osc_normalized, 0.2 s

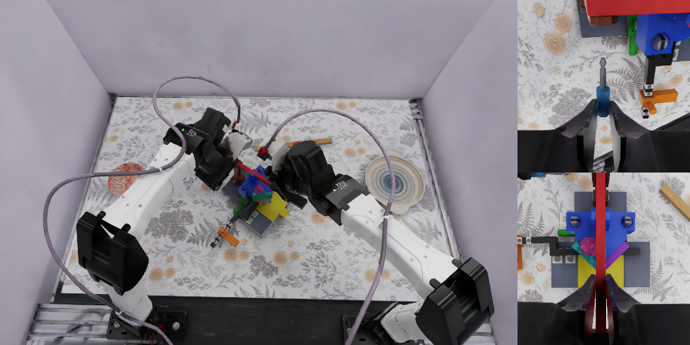R 334 -18 185, 46 60 -65, 80 -60 1, 10. L 346 137 154, 19 -19 -96, -65 -76 2, 12. Camera -5 10 909, 46 2 -89, 2 -100 0

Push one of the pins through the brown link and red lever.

[0.000, 0.000, 0.000, 0.000, 0.000, 0.000, 1.00, 0.009, -0.041, 0.019, -0.001, -0.004, 0.022, 1.00]
